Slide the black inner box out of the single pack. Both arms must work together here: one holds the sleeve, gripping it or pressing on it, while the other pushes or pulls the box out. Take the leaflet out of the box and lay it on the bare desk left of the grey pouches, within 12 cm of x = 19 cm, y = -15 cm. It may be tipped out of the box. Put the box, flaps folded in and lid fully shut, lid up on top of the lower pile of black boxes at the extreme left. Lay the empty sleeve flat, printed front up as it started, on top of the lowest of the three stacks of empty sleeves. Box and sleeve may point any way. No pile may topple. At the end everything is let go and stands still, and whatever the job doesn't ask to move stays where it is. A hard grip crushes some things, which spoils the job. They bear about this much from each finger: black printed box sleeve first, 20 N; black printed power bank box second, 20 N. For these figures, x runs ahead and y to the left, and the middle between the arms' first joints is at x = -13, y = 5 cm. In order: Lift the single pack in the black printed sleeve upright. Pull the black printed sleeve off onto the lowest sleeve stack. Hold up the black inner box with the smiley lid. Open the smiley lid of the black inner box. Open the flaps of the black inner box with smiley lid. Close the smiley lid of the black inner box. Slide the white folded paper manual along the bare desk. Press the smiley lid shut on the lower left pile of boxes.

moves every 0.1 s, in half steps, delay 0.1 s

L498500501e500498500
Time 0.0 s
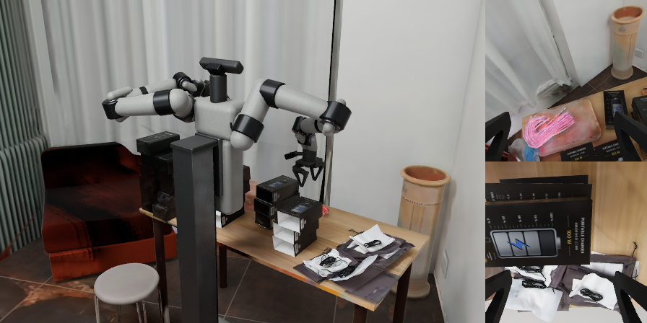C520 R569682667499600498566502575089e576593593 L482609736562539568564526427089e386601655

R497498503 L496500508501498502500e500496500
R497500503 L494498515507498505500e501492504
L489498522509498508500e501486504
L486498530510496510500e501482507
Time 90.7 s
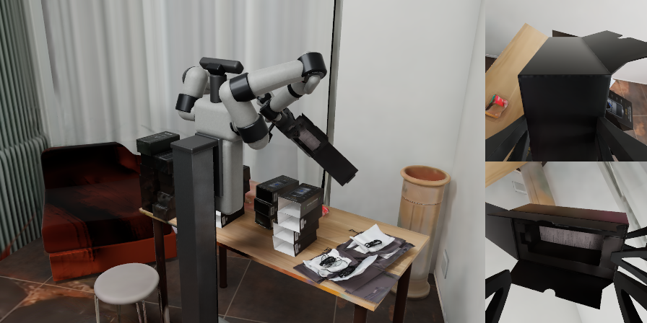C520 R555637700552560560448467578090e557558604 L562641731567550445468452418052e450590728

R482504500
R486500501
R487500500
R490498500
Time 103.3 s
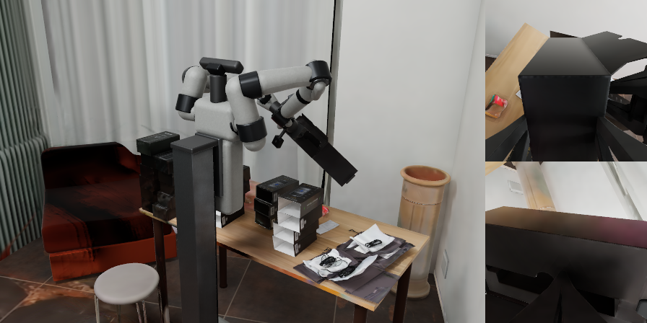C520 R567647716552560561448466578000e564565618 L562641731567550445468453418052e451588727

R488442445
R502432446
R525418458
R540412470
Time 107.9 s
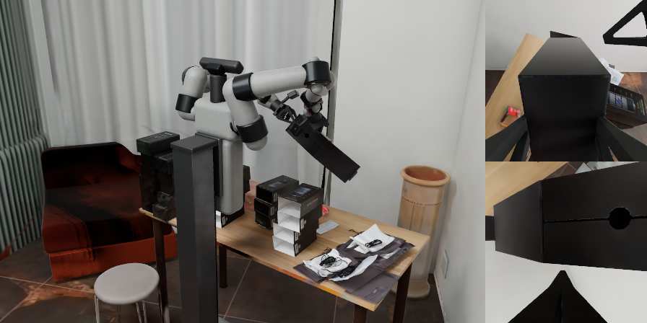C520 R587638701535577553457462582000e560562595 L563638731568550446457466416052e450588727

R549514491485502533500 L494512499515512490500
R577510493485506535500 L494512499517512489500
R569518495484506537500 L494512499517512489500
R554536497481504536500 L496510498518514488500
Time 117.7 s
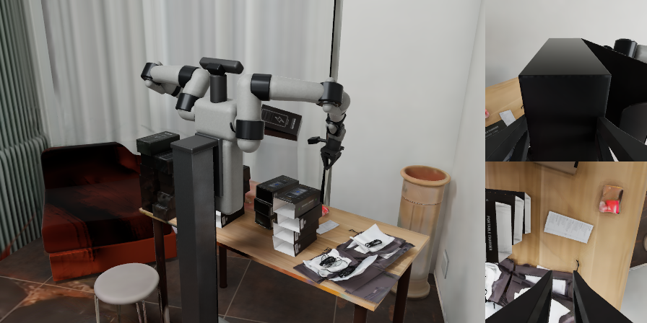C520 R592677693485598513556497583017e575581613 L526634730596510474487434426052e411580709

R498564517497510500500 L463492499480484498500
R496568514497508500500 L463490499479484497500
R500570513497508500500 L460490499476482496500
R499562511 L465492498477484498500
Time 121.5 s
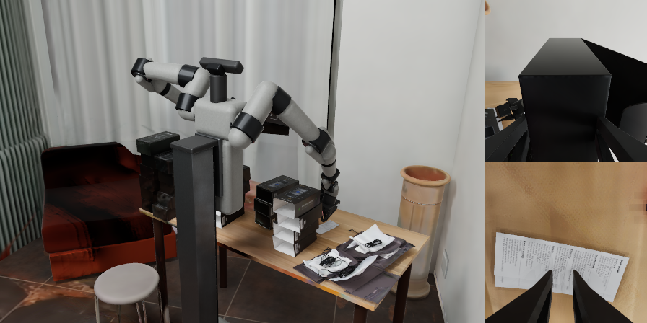C520 R594741699488599511565499576017e570628638 L514633731600504492499418443052e405574698

R487524503
R494514502
R500514500
R497512497
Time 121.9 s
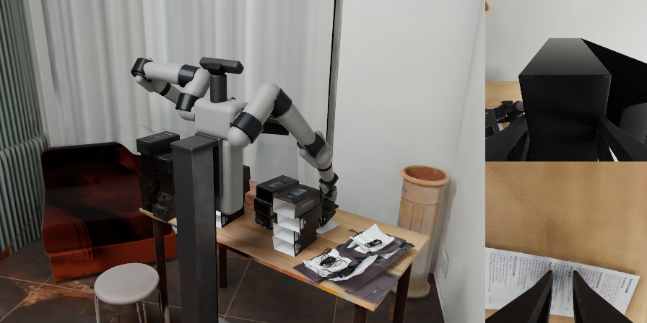C520 R593748700487598512565499576018e566633643 L514633731600504492499418443052e405574698

R492508496
R491508492496514501500
R491508489496528501500
R494508484496534501500
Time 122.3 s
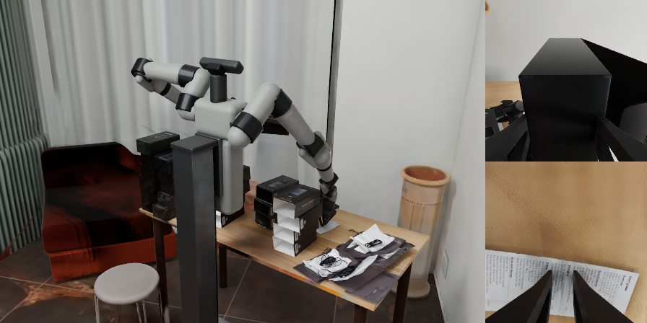C520 R594748700488599512570499572018e566633643 L514633731600504492499418443052e405574698

R490508482497534503500
R492508481496532501500
R493508479496532501500
R495508478494534502500
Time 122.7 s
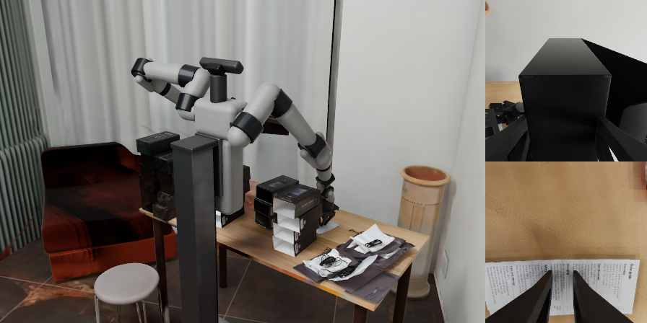C520 R593748700491599514584499554018e567633641 L514633731600504492499418443052e405574698

R495510478494534502500
R494510477494534502500
R494510477494534502500
R495510475494534502500
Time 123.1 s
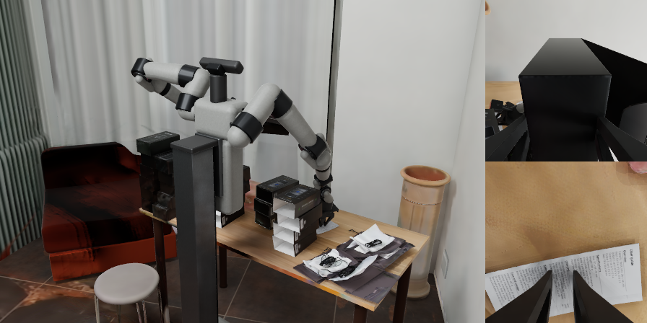C520 R593748699494599515593500536018e567634640 L514633731600504492499418443052e405574698

R494510474494534502500e502518483
R491510474494534502500
R491510474494534502500
R493510475494532502500
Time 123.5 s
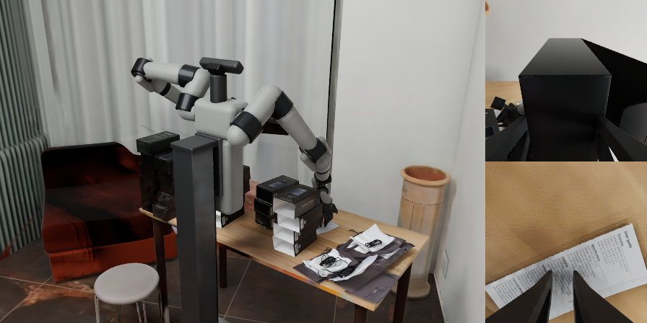C520 R592748697498599515600500510018e568636638 L514633731600504492499418443052e405574698

R493510475493532504500
R491510474493534504500
R489510478494534502500
R488512476494532502500
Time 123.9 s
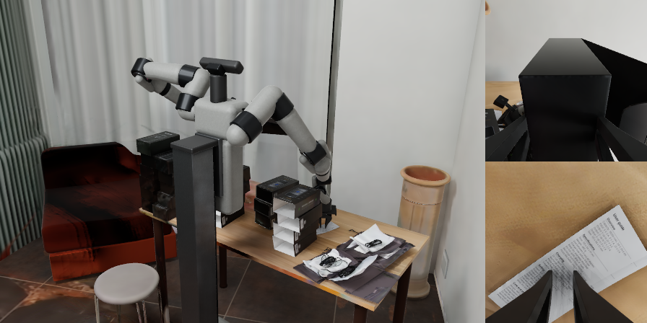C520 R593748695502599513599500486018e567639636 L514633731600504492499418443052e405574698

R487512475493532504500
R487510475494532505500
R485510479494532505500
R484512477494532505500
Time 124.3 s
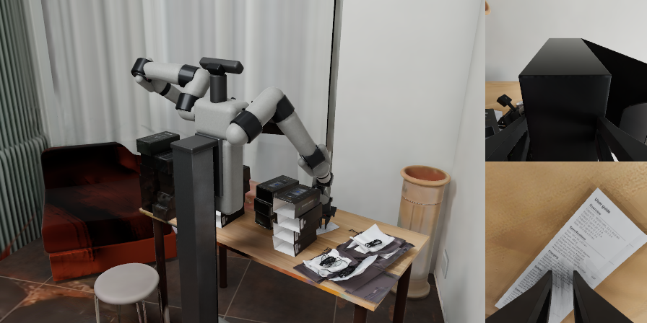C520 R593748693505599512593500463018e567642635 L514633731600504492499418443052e405574698

R485510479494532502500
R484510477494532502500
R485512479495532504500
R491508486497518503500e504462536
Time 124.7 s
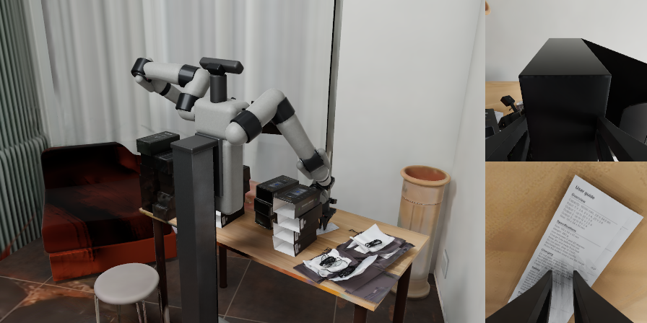C520 R592748691506599509583499445018e566644634 L514633731600504492499418443052e405574698

R497506487497504503500
R492478491498494504506
R495446497498490504506
R510430500501476502509
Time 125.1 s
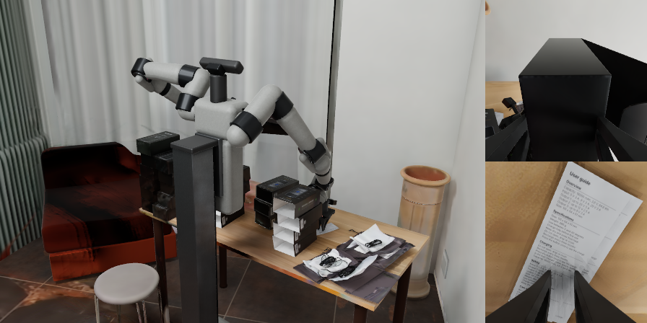C520 R590748689506600507580499440020e567637638 L514633731600504492499418443052e405574698

R530418517507466496506
R524430504505462496509
R511446488500460500507
R506452485500460503509e515438487
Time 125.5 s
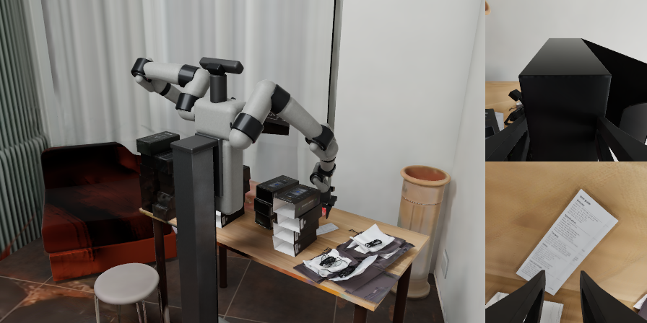C520 R592733691504599511592500462031e573623635 L514633731600504492499418443052e405574698

R510448490500462500506e512436490
R517440502503462497509
R514442504504462499507
R510446497503460500509
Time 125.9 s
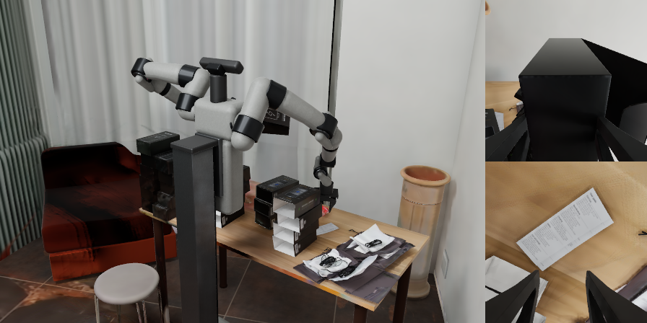C520 R592724689501599511599500490042e575612632 L514633731600504492499418443052e405574698

R509450492503460500506
R509448495503462500509
R510446497503462500507
R510446497503462500509
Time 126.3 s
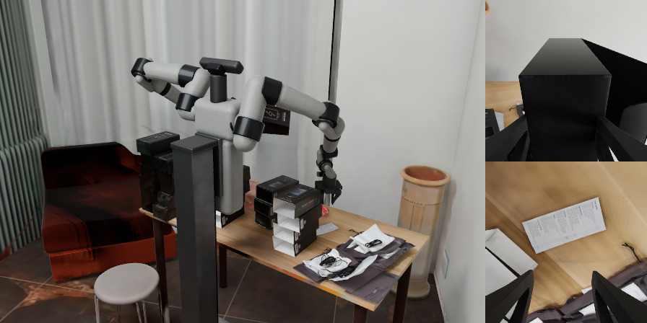C520 R593714688497599513598501519052e576601629 L514633731600504492499418443052e405574698

R509446495503462500506
R506466495502478499500
R505486496
hold
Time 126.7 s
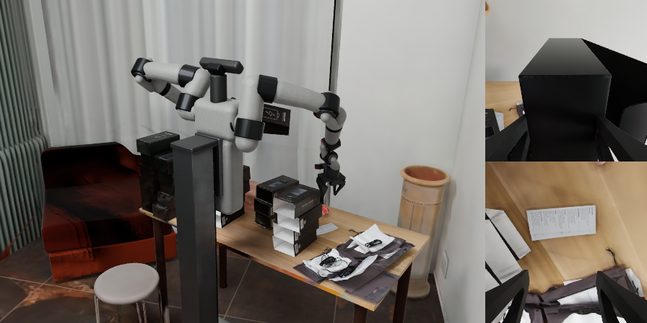C520 R595706688495599514592499538059e576593627 L514633731600504492499418443052e405574698

R496502495
R496502495
R499502496
hold
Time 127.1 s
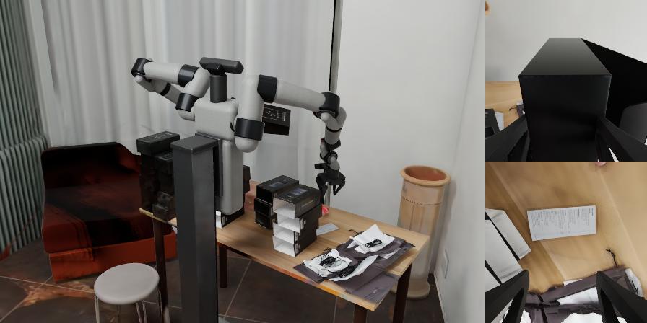C520 R595706688495599514592499539059e576594627 L514633731600504492499418443052e405574698

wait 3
R499530506500500500495
R499558511497500500495
R492562512497500500495
R484560521498498501495
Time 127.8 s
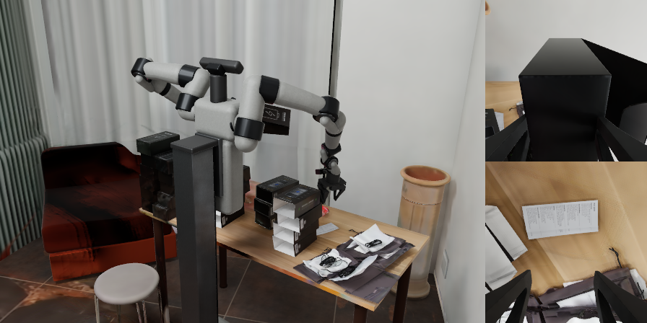C520 R595713687495599511592500538054e576598629 L514633731600504492499418443052e405574698

R493564526500500500495
R496552524500500500495
R486560517498500501495
R489566522500500500495
